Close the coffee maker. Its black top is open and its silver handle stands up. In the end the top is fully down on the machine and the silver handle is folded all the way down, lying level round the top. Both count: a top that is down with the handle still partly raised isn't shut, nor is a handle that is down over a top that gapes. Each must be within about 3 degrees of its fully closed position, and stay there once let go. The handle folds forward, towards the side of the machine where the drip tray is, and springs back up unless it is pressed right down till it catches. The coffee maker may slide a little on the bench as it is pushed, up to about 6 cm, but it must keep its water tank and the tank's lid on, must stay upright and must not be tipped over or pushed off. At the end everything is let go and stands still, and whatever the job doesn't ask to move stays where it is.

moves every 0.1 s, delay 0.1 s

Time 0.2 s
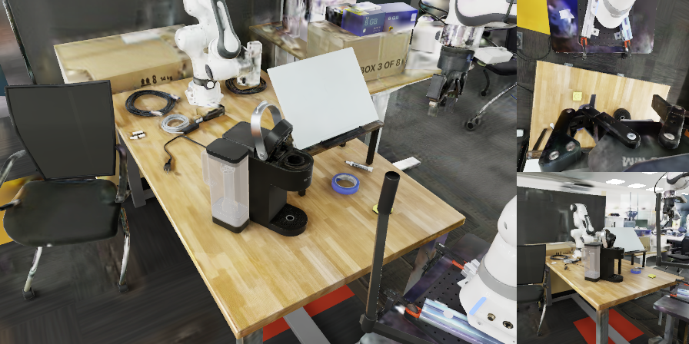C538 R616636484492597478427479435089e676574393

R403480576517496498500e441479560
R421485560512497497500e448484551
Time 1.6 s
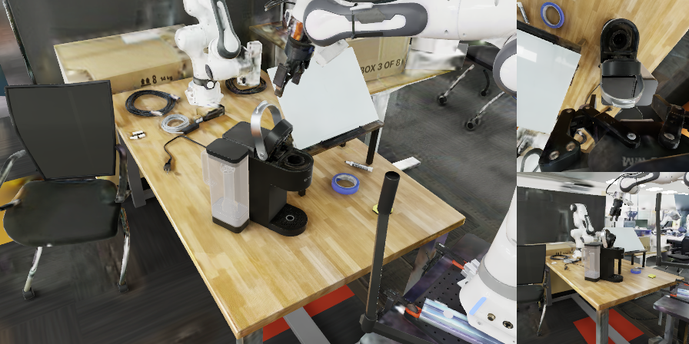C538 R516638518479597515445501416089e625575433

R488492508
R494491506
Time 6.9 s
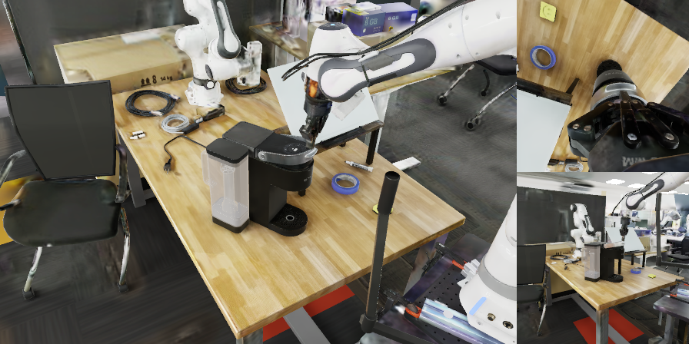C538 R539672501493600503444499417000e633571427

R513523497
R510518499502498501500
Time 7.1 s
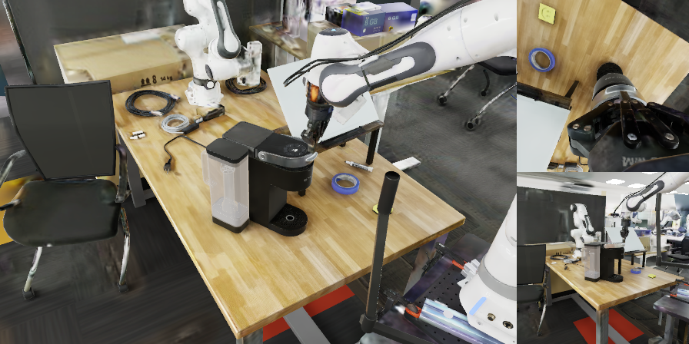C538 R541676499494600502444499417000e633571427

R506513501503498502500
R504501502503498502500
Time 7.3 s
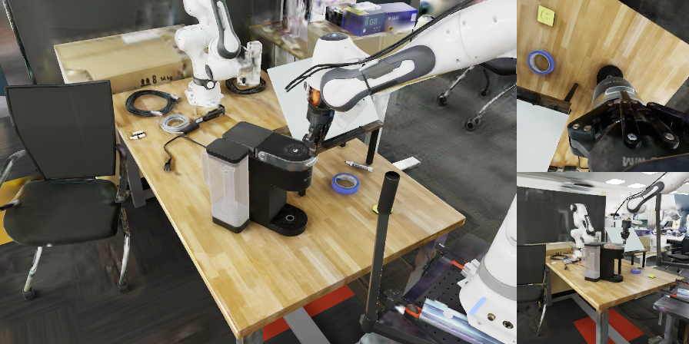C538 R541678499494600502444499417000e633571427

R503492503503498502500
R505474501503498502540
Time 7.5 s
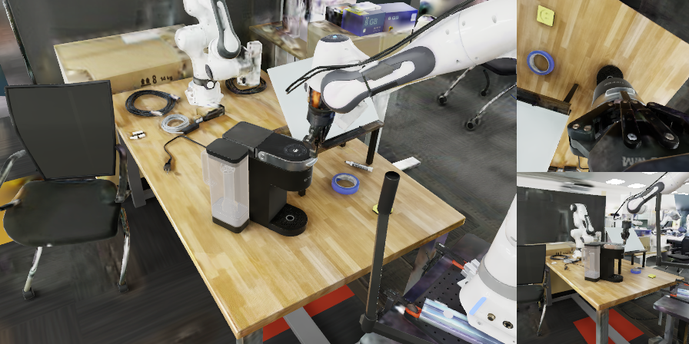C538 R541678499494600502444499417000e634571427

R508457500503498502540
R514443496502498501540
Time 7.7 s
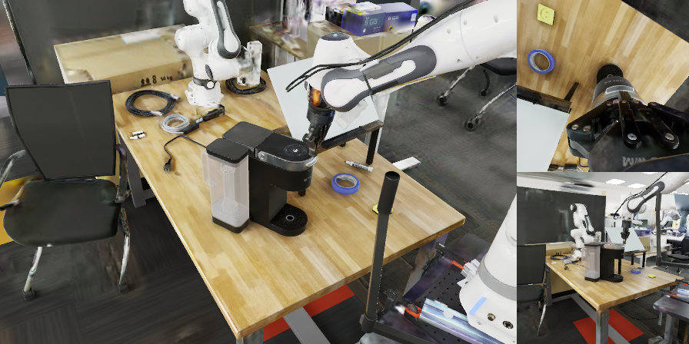C538 R541675499493600503444499417013e635571426

R519436492502498500540
R520444491501498500540
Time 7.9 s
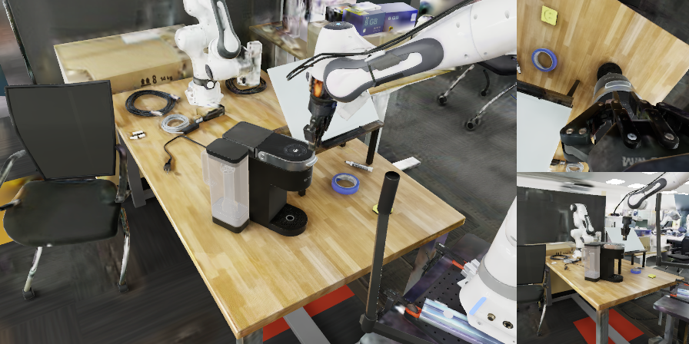C538 R542665498493600504444499417033e638570423

R520456492501498500540
R516475495501498500540
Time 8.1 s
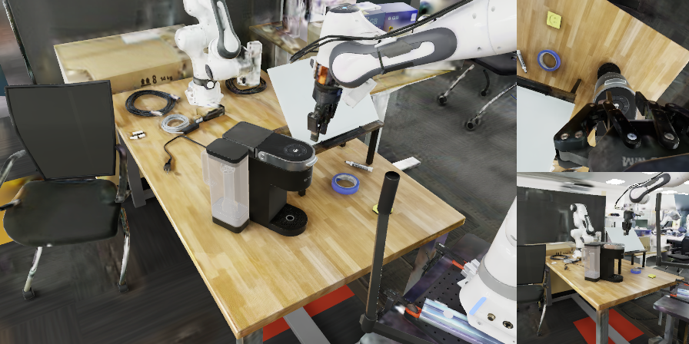C538 R544657497493600504444499417053e641569421

R511489498501498500535
R508498500501498500525
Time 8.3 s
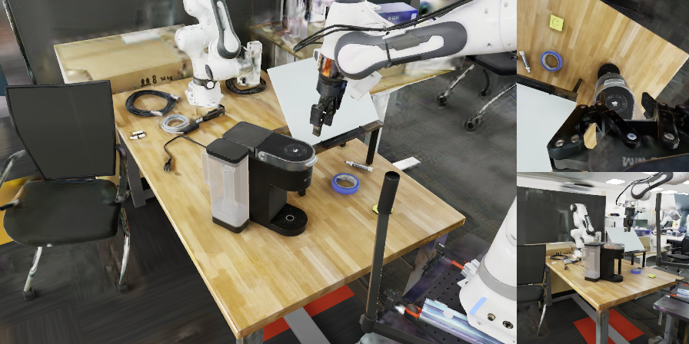C538 R545654496492600504444499417068e643569419

R507502501501498499516
R507502501501498499506
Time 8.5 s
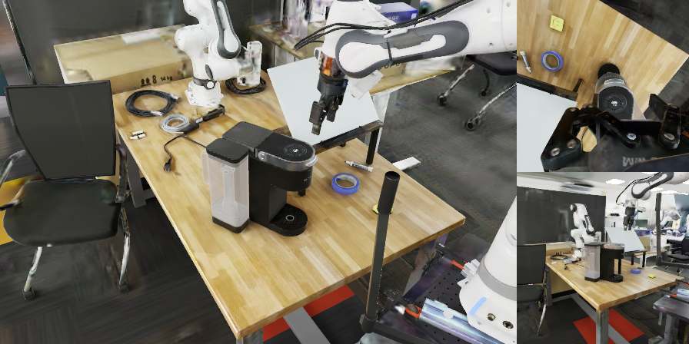C538 R545654496492600504444499417088e643569419

R507502501
R506502501
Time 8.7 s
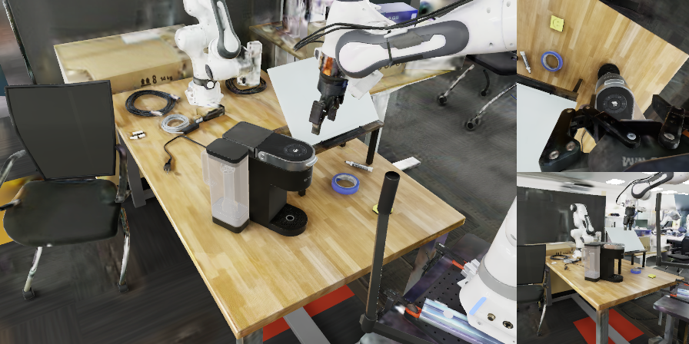C538 R546654496493600504444499417088e643569419

R506501501
R504501500
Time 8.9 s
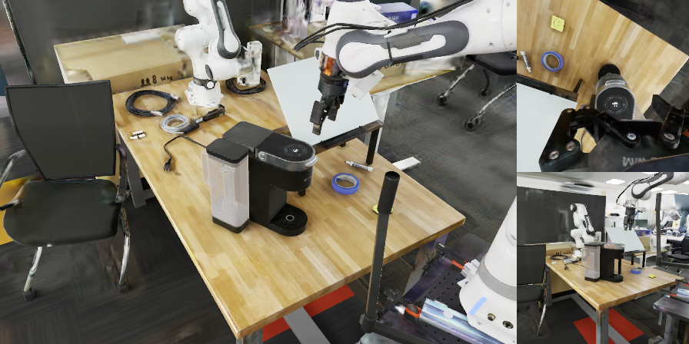C538 R546654496493600504444499417088e643569419

R502499499
R501499498
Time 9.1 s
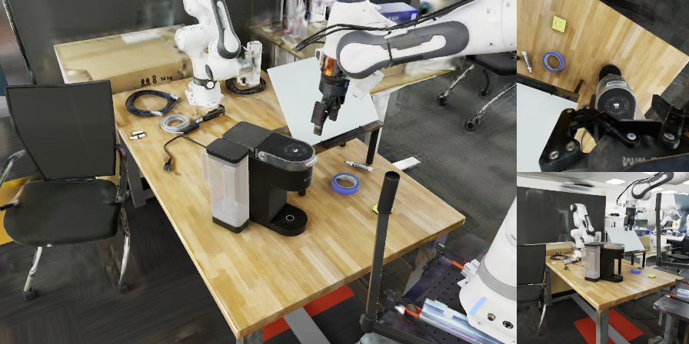C538 R547655497494600504445500417088e644569419

R500499499
hold
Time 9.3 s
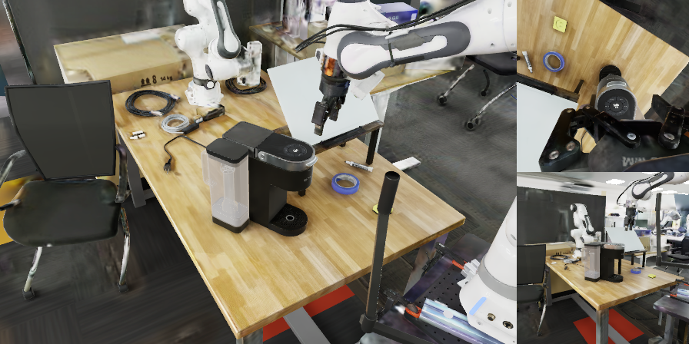C538 R547654496494600505445500416088e644569419

hold
hold
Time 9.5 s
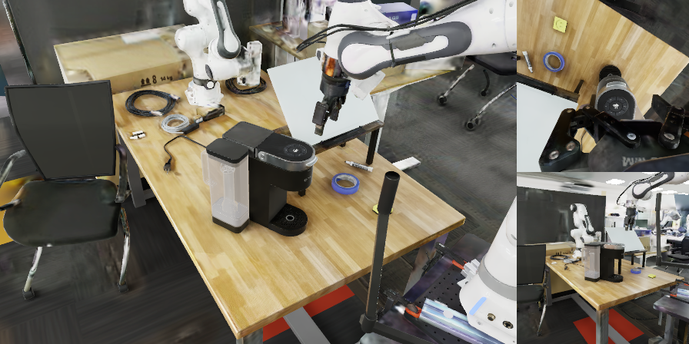C538 R548654496494600505445500416088e644569418

R498500501
R498500501
R498500501
R498500501
R498500501
R498500501
hold
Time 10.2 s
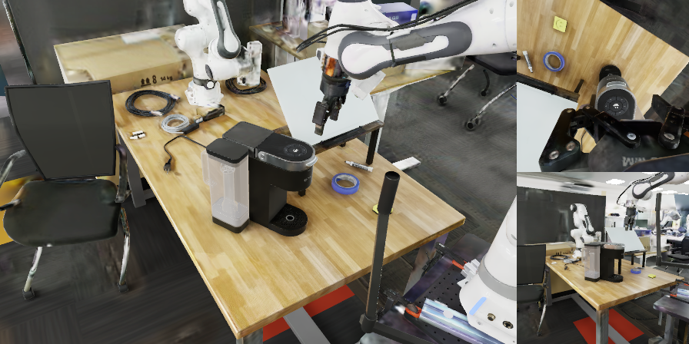C538 R547654496493600505445500416088e644569418

hold
hold
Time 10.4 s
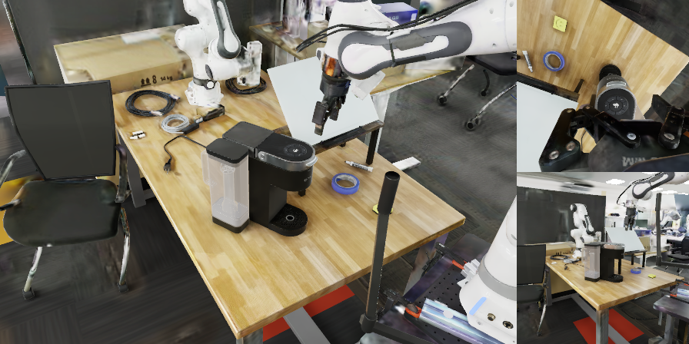C538 R547654496493600505445500416088e644569418

hold
hold
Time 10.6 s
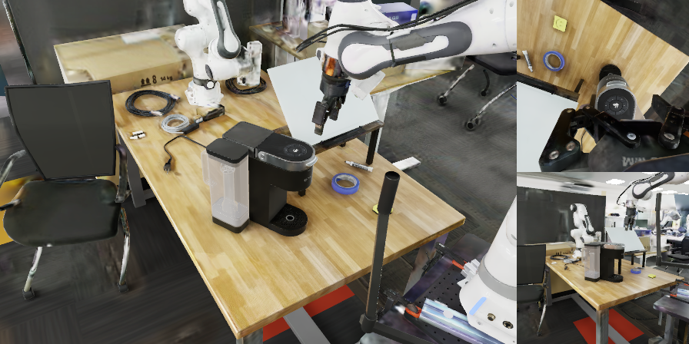C538 R547654496493600505445500416088e644569418

hold
hold
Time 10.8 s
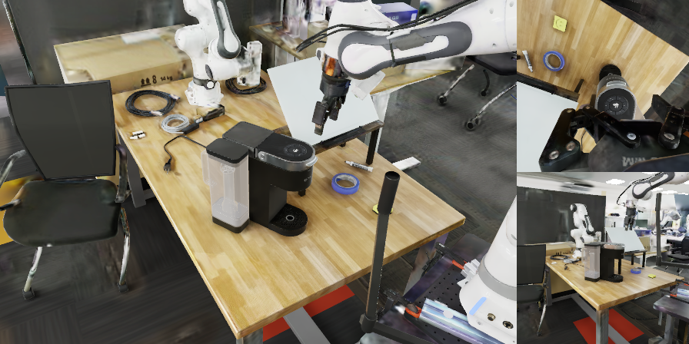C538 R547654496493600505445500416088e644569418

hold
hold
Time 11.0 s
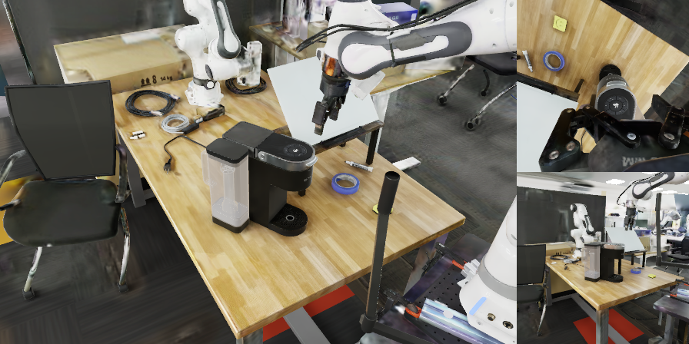C538 R547654496493600505445500416088e644569418

done
